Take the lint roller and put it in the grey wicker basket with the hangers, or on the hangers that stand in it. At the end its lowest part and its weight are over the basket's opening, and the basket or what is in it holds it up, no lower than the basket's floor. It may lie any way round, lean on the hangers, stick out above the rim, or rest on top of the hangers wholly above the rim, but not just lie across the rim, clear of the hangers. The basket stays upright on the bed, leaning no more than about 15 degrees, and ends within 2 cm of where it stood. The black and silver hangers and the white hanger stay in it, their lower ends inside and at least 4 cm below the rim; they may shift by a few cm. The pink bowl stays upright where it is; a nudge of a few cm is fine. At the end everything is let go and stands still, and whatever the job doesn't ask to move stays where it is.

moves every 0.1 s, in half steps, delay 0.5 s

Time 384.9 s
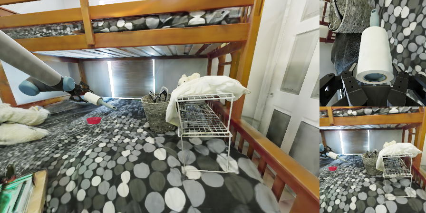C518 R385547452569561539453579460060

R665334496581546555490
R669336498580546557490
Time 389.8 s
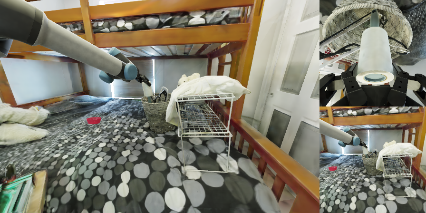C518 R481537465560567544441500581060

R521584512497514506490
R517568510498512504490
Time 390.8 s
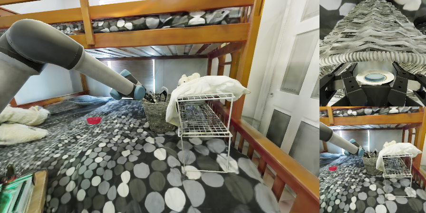C518 R488568468561573530456500590060

hold
hold
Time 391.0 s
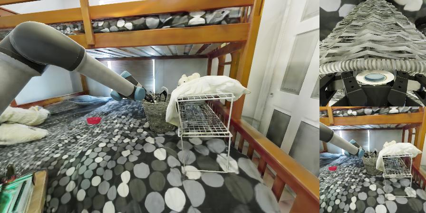C518 R489570468561573530457500590060

hold
hold
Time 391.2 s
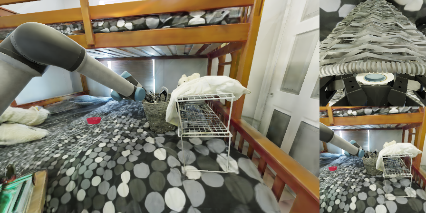C518 R489570469561573529457500590060

hold
R500500500500500500514
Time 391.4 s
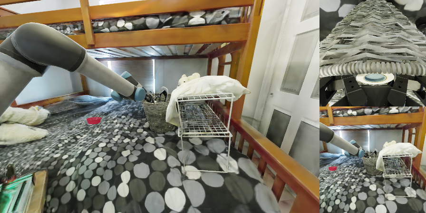C518 R489570469561573529457500590060

R500500500500500500514
R500500500500500500514
R500500500500500500514
R500500500500500500513
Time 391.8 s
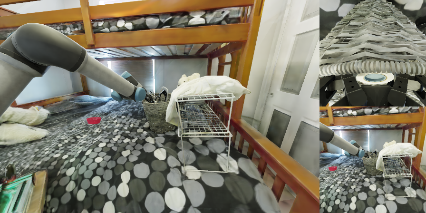C518 R489570469561573530457500590060

hold
hold
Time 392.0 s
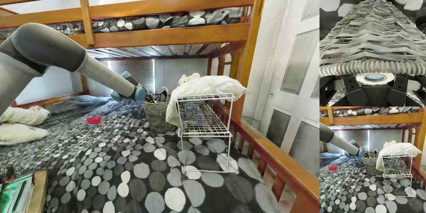C518 R489570469561573530457500590060

hold
hold
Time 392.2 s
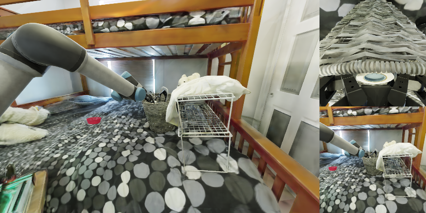C518 R489570469561573530457500590074

hold
hold
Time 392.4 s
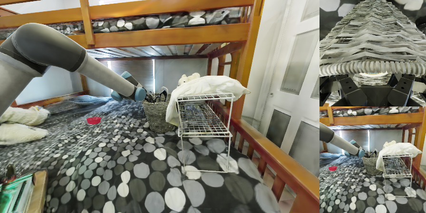C518 R489570469561573530457500590074

hold
hold
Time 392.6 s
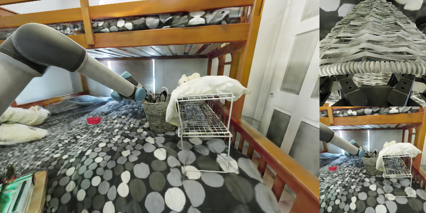C518 R489570469561573530457500590074

hold
R496490498
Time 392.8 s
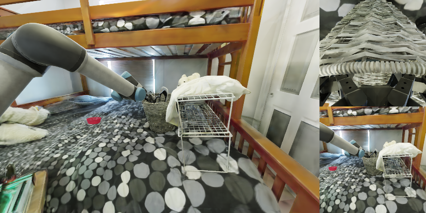C518 R489570469561573529457500590074

R494478497
R489456493
R483436490
R471412487500498500500
R460394482500496500500
R442382474500492498500
R427374466500488498500
R416380461502482496500
